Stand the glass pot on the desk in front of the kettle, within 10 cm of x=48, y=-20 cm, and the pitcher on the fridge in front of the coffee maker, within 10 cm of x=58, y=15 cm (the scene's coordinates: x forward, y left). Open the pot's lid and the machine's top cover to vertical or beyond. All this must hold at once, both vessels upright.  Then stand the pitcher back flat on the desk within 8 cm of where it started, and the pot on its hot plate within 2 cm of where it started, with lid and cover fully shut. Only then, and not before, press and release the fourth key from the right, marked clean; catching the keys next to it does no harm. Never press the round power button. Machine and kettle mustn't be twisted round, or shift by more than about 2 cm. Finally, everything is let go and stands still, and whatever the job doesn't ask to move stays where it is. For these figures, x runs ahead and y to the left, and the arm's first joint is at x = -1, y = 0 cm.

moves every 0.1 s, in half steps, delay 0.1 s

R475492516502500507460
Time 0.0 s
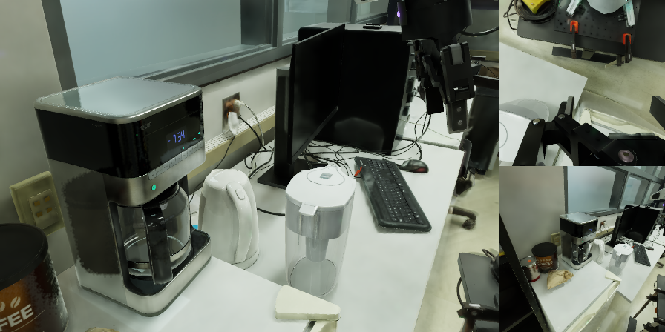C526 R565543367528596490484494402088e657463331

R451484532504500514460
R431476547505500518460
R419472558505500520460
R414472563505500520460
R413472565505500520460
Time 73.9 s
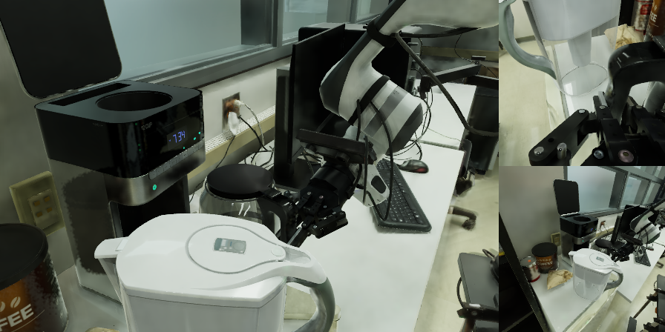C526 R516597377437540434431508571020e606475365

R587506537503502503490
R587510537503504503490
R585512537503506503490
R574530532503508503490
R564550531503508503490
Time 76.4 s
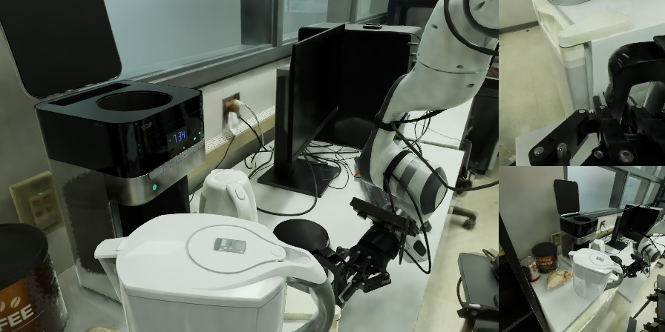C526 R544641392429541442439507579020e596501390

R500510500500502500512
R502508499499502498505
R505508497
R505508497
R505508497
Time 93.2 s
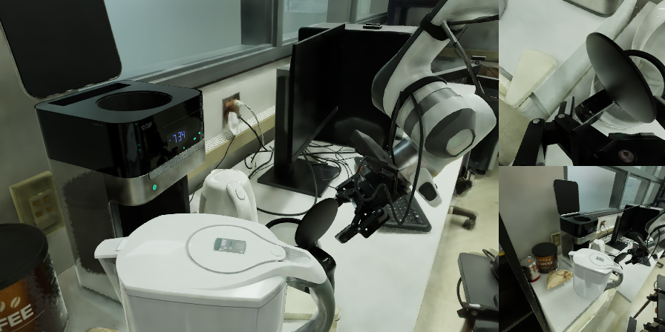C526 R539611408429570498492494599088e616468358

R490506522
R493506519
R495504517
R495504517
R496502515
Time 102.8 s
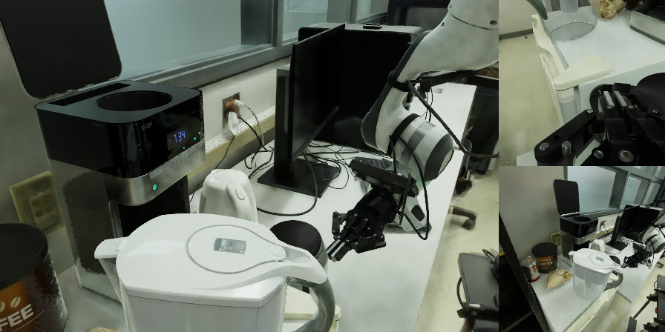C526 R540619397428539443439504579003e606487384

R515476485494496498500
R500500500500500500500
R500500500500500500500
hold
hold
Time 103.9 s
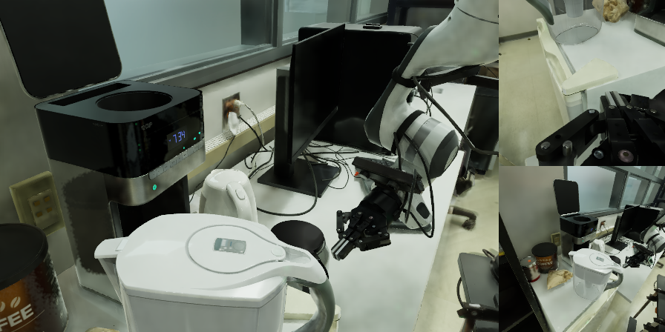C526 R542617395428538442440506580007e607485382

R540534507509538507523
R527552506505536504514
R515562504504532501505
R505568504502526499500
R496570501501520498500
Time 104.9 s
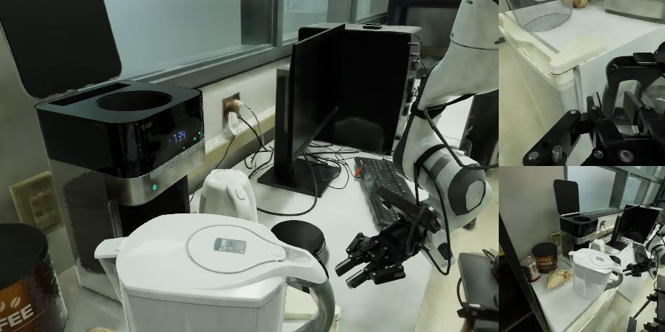C526 R546631394414537465464506593034e605490387

R488540511502508501500
R489540509502508501500
R491536508502506501500
R493532509
R493526509
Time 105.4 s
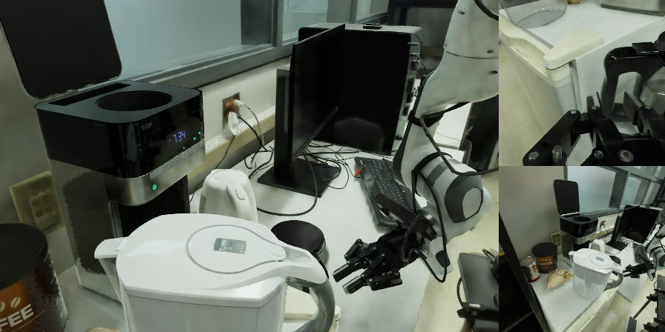C526 R545635394413537467467508594034e603493388

R493522510
R493518510
R495518509
R495518509
R498518508
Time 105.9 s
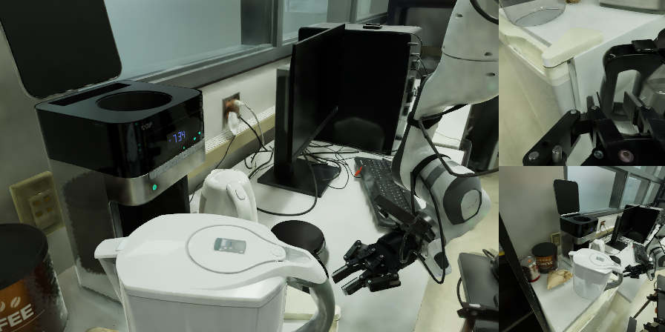C526 R545635394413537468468507594034e603494389

R498514506
R499508504
hold
hold
hold
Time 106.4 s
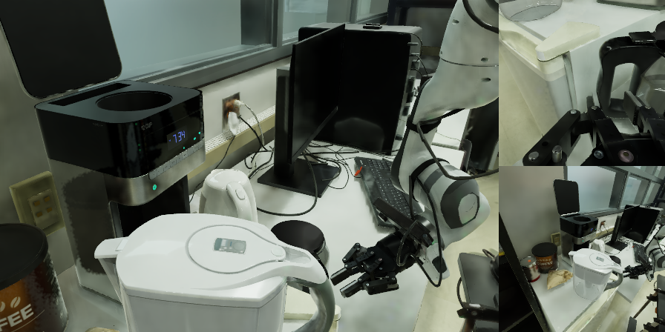C526 R545638395412537469469506595034e603496391

hold
hold
hold
hold
hold
hold
R501496498
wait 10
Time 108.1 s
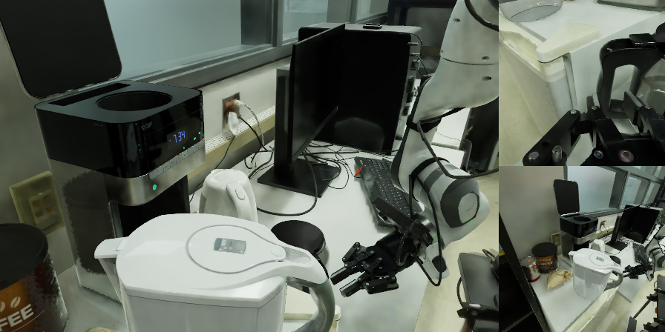C526 R545637395413537469468506595034e603496391

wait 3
R485508496
R470514489
R463518485
R459522482
R461524485
R463526490
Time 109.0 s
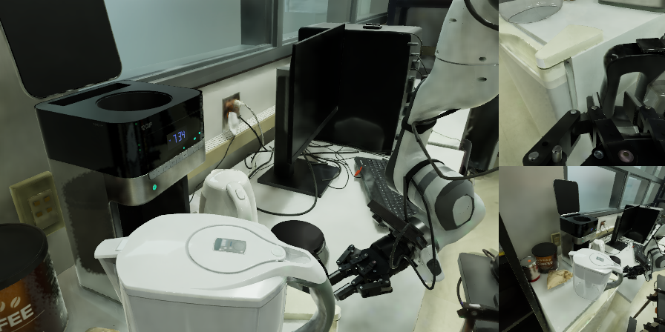C526 R540638393413538469469506595034e601496389

R472526496
R475528499
R475528499
R476528497
R474530497
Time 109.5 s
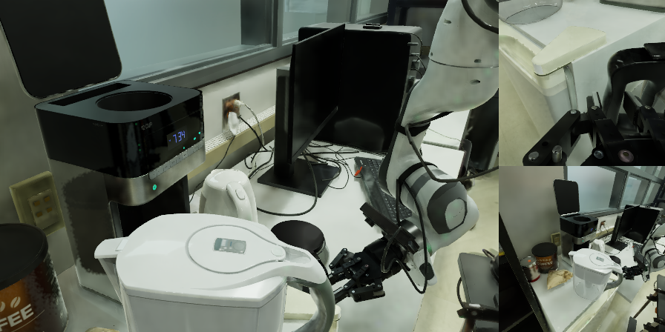C526 R537639391413538469469506595034e599496388

R473530494
R473530494
R476528495
R482526499
R487522502
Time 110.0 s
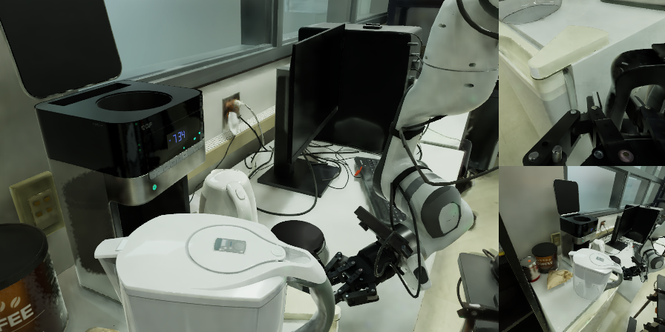C526 R534640390413538469469506595034e598498388

R491520504
R491520504
R491520504
R491518502
R493514502
R498508501
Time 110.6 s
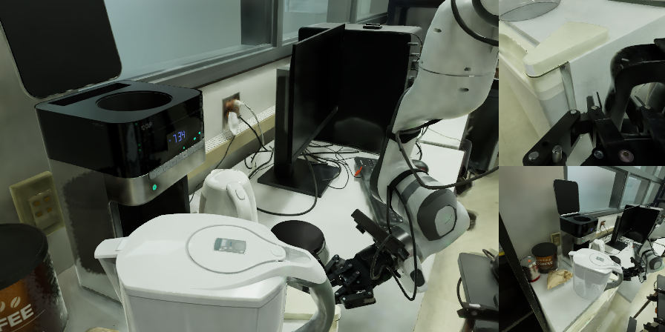C526 R533642390413538468468506595034e597500389

hold
R501496504
R501494504
R501494502
R501494502
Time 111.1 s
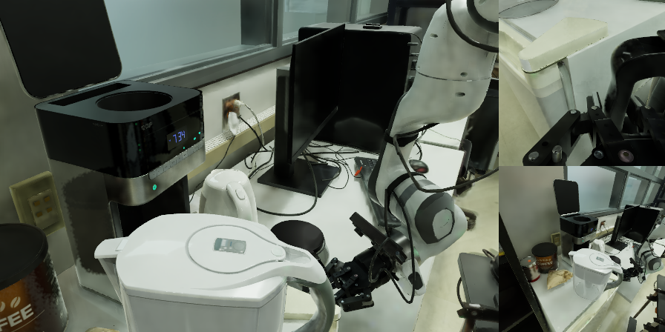C526 R532644390413537468469507595034e596501390

R502494501
R500494500
R501494498
R501494498
R501494498
R501494498
R501494498
R501494498
R501494498
R501494498
R501496498
R501496496
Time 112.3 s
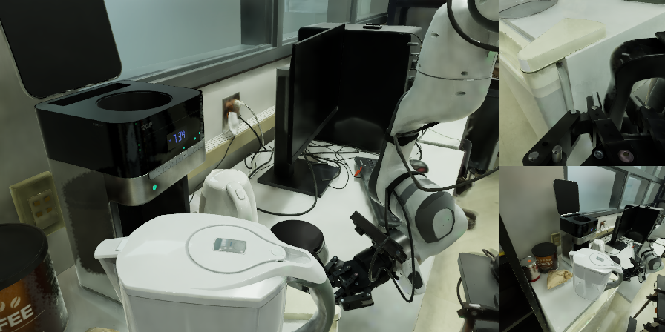C526 R532643391413537469469506595034e597501390

R501498496
hold
hold
hold
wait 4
R500502500500502500466
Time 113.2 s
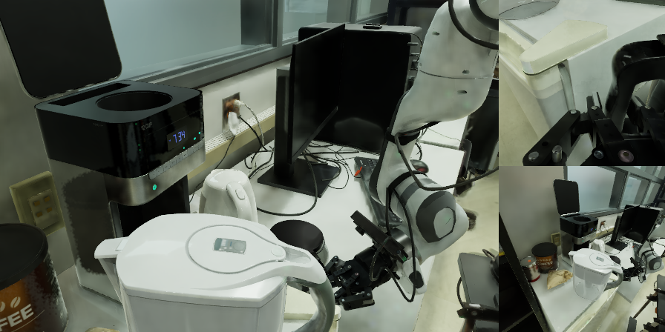C526 R532643390413537469469506595034e597500390

R500502500500500500466
R500500500500502500469
R499500502500500500478
R499500502500500500481
R499500502500500500481
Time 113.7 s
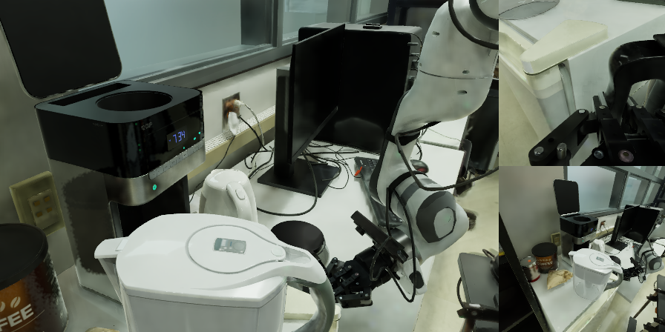C526 R532643390413537469469506595020e597500390

R499500502500500500481
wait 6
R499492502
R499482502
R499472502
R501462502
R503446503
R505434505
R507426506
R507422504
R508438502
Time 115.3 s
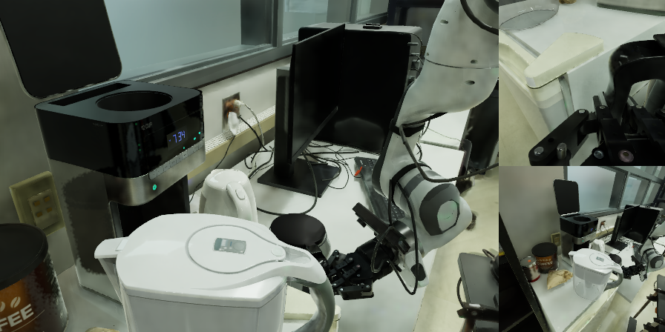C526 R533637391412537470470507595020e599496388

R507454498
R505470497
R505480495
R503484497
R502484499
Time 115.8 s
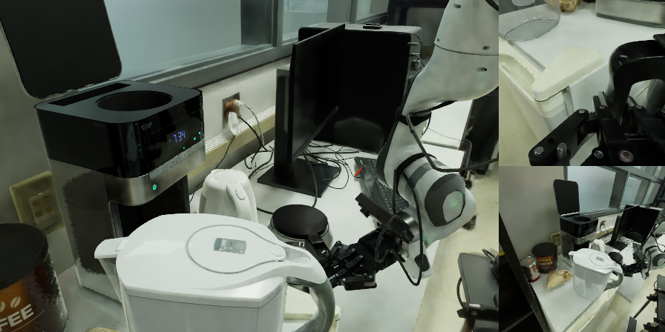C526 R533632391412536470470507595020e601492385

R500484500
R499486502
R500490500
R500496500
hold
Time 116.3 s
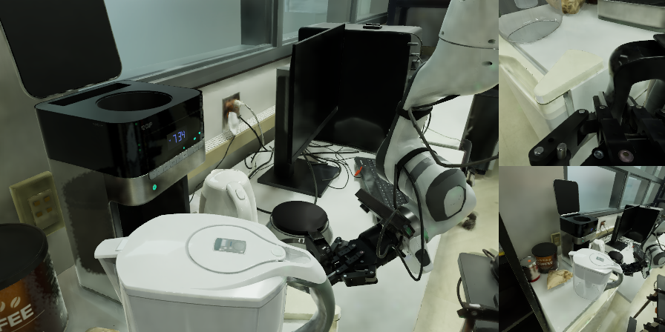C526 R533630391413537469469506595020e602490384

R501504498
R500506500
R500504500
R498504501
R498504501
R498504501
R499504502
R499504502
R499504502
R498504501
R498504501
R498504501
R498504501
R498504501
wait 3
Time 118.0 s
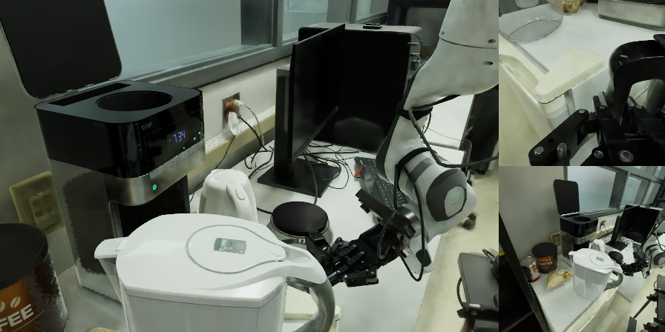C526 R534630391413537469469506595020e602490384

hold
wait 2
R514460502500488500490
R528422504500476500490
R537386508500466500490
R540356513501462502490
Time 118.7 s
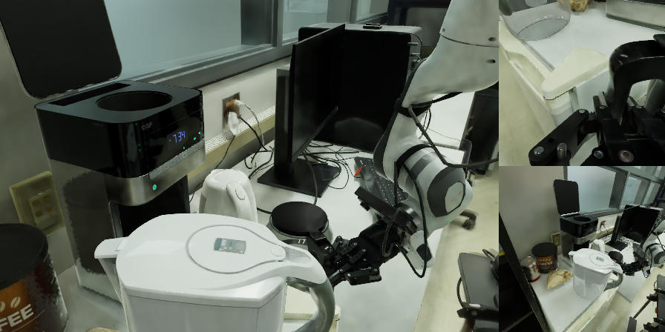C526 R536628391416538462461507592020e603488383

R530336498501458502490
R520330481501454502490
R488360463499462502490
R461394454500470500490
R441426446500476500490
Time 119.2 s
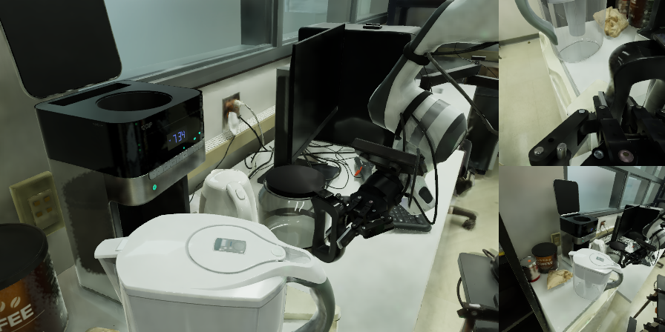C526 R538604390429538441438506578020e612477374

R427454442498482499490
R419470448498486499490
R415480457500492500490
R432488476
R429494480
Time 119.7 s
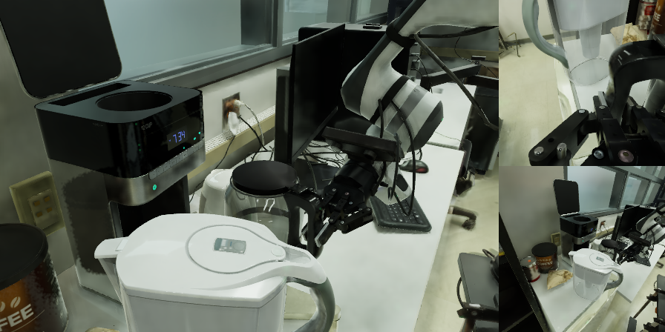C526 R524596378437538432428506570020e610475368

R423496478
R425498479500506500490
R419500471500508500490
R421500471500510500490
R427500473500510500490
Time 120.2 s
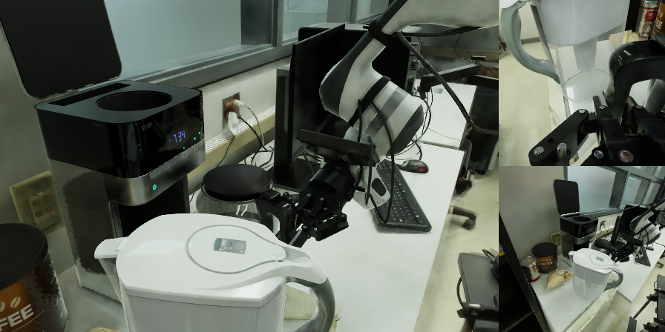C526 R512595371436538433429506570020e607475365

R446500485500508500490
R453500491500510500490
R457498496499510502490
R459498497499510502490
R464498496500508500490
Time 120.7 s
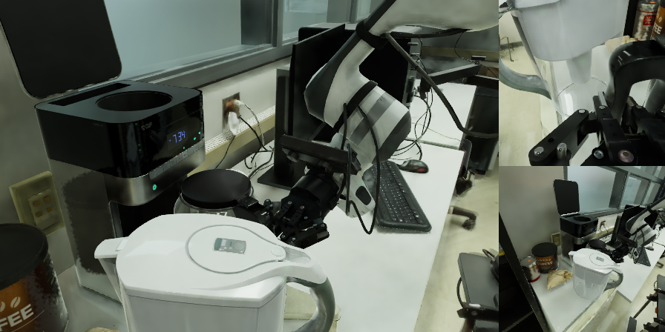C526 R505595367435538434431506572020e604476364

R466500496500508500490
R467500499500508500490
R469500499500508500490
R471500500500508500490
R471500500500508500490
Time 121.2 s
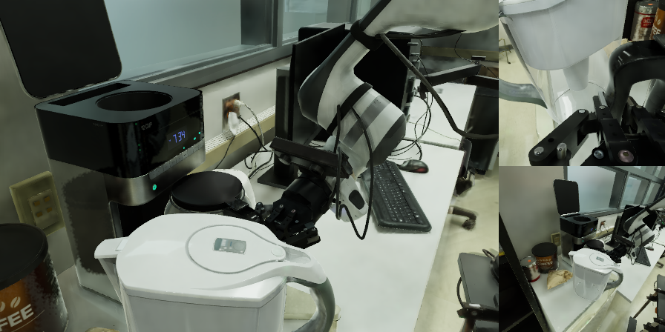C526 R501595365434538435432506573020e603476363

R476498504502508501490
R479498507502506501490
R483498508
R487498511
R487498511
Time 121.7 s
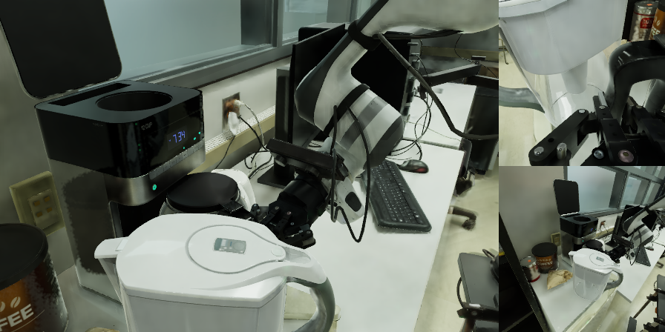C526 R499595363433538436433506574020e602476362

R487498509
R490498507
R493500504
R495498505
R496498505
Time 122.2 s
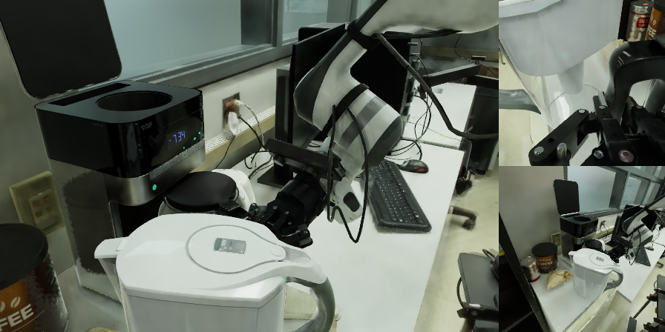C526 R498595364432538438434506575020e602476362

R497498503
R499498504
hold
hold
hold
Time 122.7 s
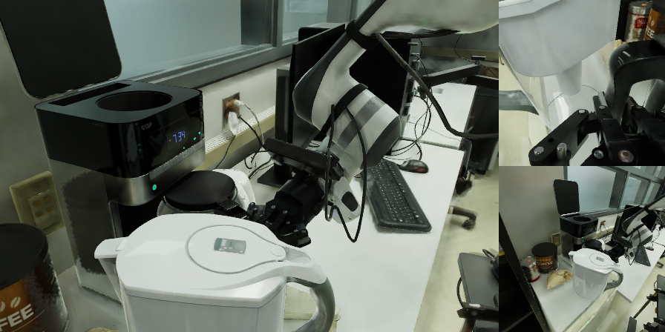C526 R497595365432538438435506575020e602477362

hold
hold
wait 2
R479500500500506500490
R456502502500512500490
R434502504500516500490
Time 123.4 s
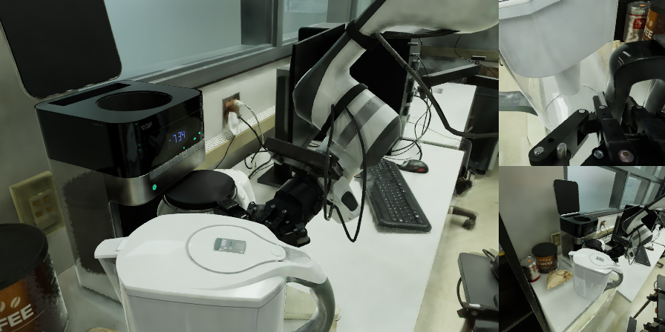C526 R496595365431538439436506577020e602477362

R422504503501518498490
R418508502501518498490
R418510502501520496490
R420512502503518497490
R424512505503518497490
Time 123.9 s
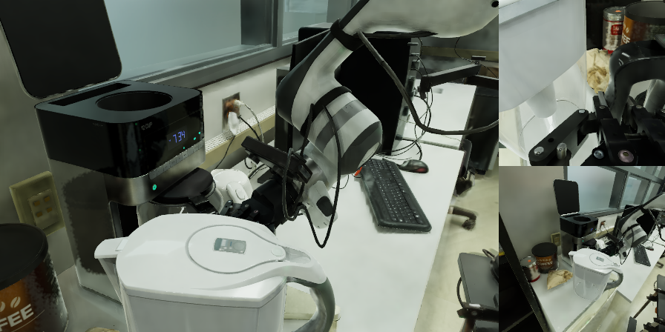C526 R483595366423537448446506584020e598479362

R432510506502516499490
R440510508501514498490
R447510510501512498490
R449510510501512496490
R449510510503512497490
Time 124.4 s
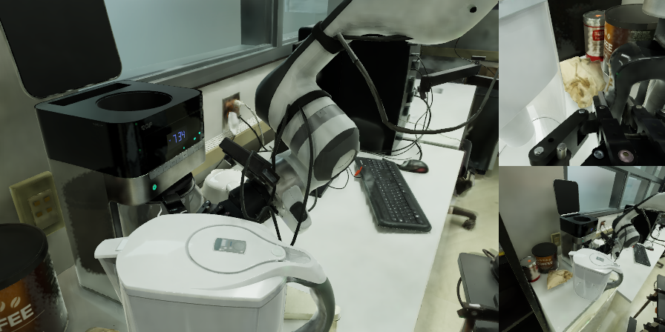C526 R470595368418537456455506589020e593483361

R450510509503512497490
R457514504503510497490
R463518504503508497490
R477524502503506497490
R485530500
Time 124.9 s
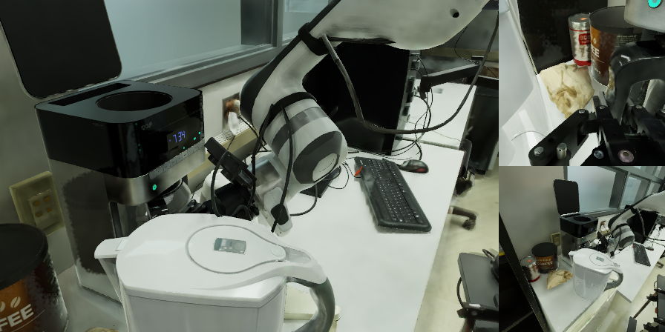C526 R464595370416537461460506592020e590485361

R492526500
R496520499
R497516497
R499514496
R501514496505498497514
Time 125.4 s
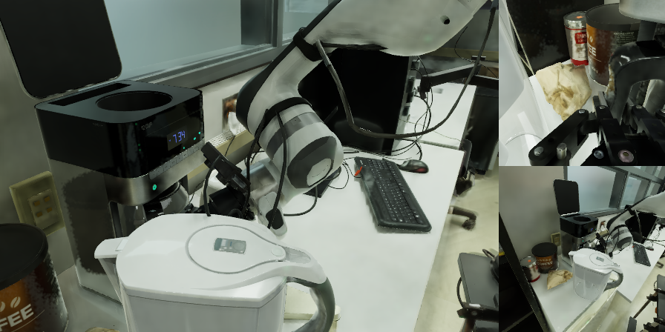C526 R462597370415537462462507592020e588487362

R501514496505498497512
R501514496505498497512
R505518497503500497505
R510520501
R510518501
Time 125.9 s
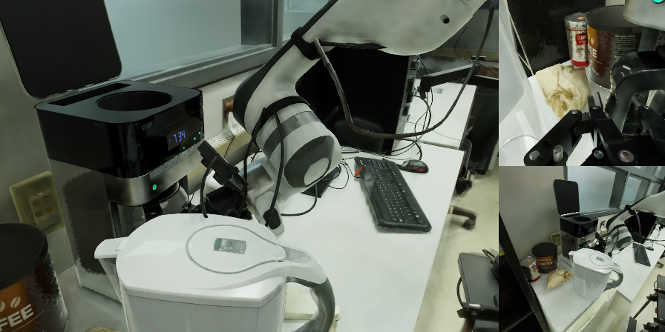C526 R461597370415538462461505592032e588487361

R508516500
R506510500
R506506500
R505500497
R503498497
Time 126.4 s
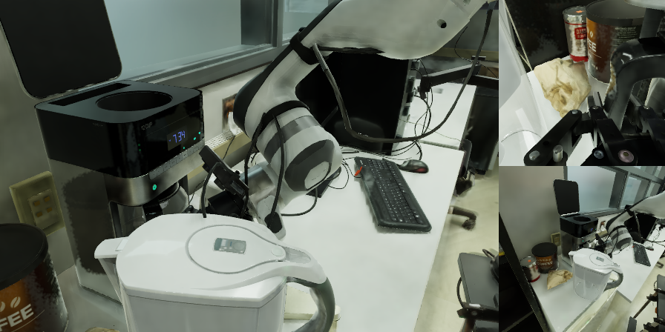C526 R462599370416539463462506592032e587487361

R503496497
R502496499
R515490504
R526484510
R543474516
R553466519
R548464516
R547464511
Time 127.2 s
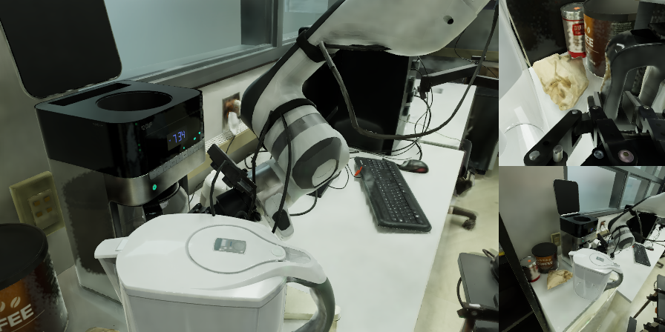C526 R466599373416540464463505593032e589486361

R541466508497494503500
R540470505497494503500
R536474504498494501500
R533476501498494501500
R531476501498494501500
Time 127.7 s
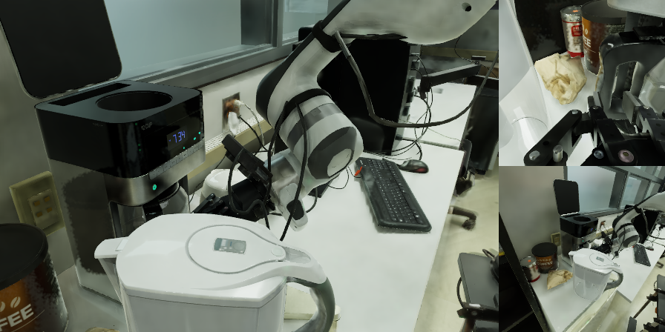C526 R471596375415540465464505593032e593482361

R529474500497494503500
R529474500497494503500
R525478499498496501500
R520480497
R516482496498494501500
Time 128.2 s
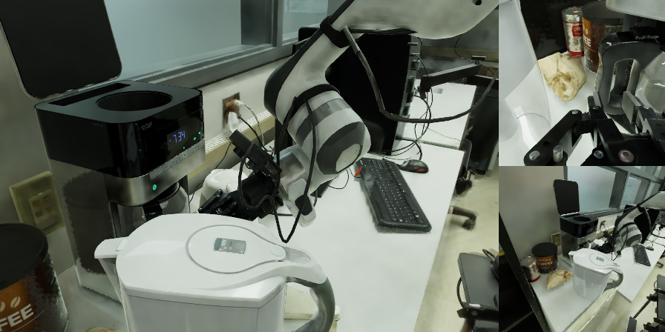C526 R474595376415540465464505593032e595480361

R512484495498494501500
R511484497498494501500
R511486497498496501500
R509486498
R507488498
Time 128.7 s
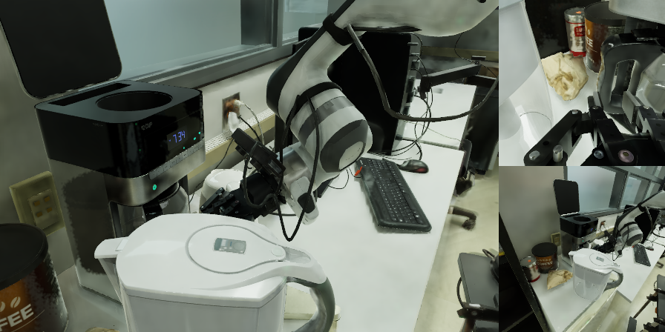C526 R475594376416540464462504592032e596480360

R504492495
R499496496
R497500495
R497502497
R498504499
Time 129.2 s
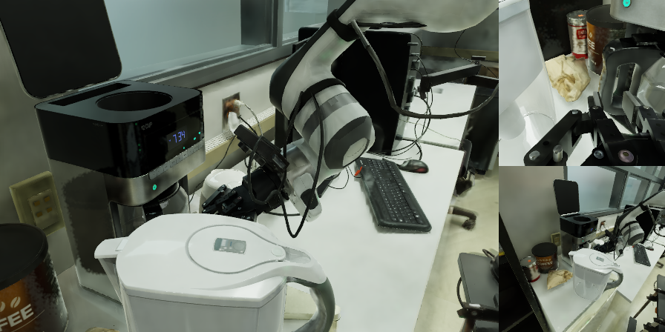C526 R476592376416539463462505592032e597479360

R499504502
R499504504
R499504504
R498504501
R498504501
R498504501
R498504501
R498504501
R498504501
R498504501
R498504501
R498504501
R498504501
R498502501
hold
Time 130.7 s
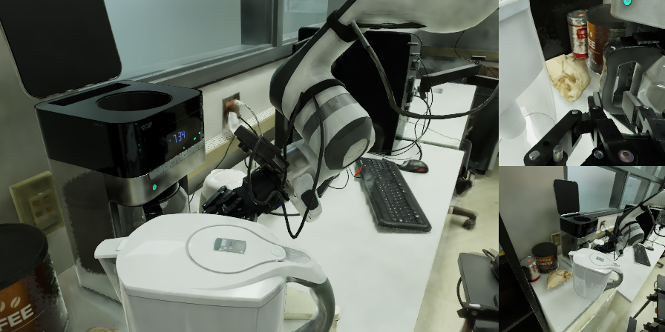C526 R476592376416539463462506592032e597479361

R498500501
R498500501
R521488514500498500506
R547476526500498500506
R569466536500496500500
R587454523505484497500
R597444503509472492500
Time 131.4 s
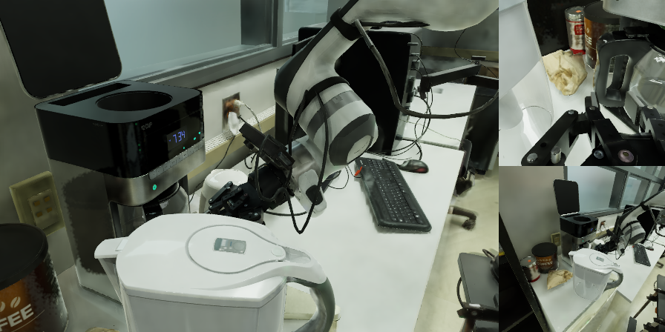C526 R480592380417541462460504592038e599478361

R598442484512462487500
R597440474513458485500
R596444469513458485500
R596448469513458483500
R595454467513458485500
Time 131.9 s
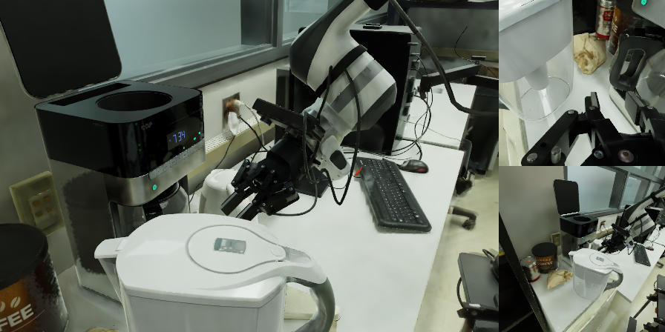C526 R494586381432552449440499580038e608472359

R594456462513456485500
R588460454513456489500
R583464449513454491500
R578470439512454495500
R574474432511452497500
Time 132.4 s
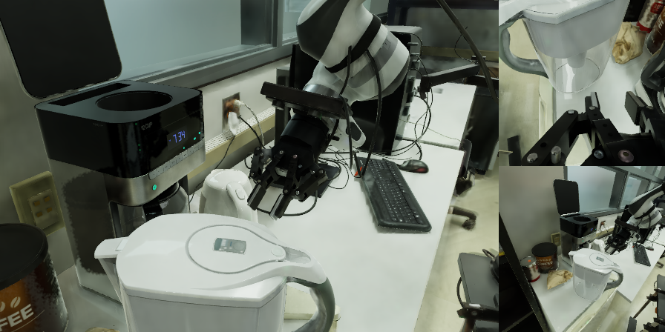C526 R507580376452563439420496559038e614469355

R566478423512452503500
R561482416511450505500
R559484411510448507500
R559484411512448508500
R557484418510450509500
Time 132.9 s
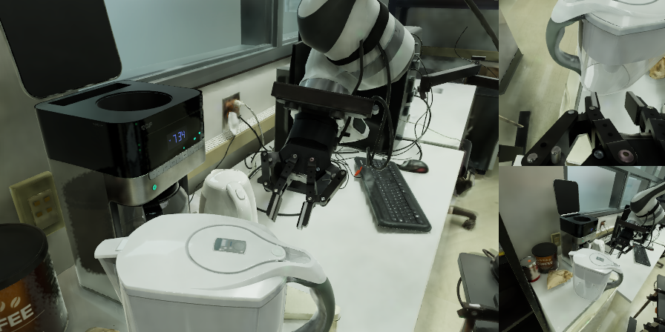C526 R514579364470569434406491533038e617467352

R554484426508456509500
R551484438507462506500
R544486456505474505500
R540486462503478503500
R539486465503480503500
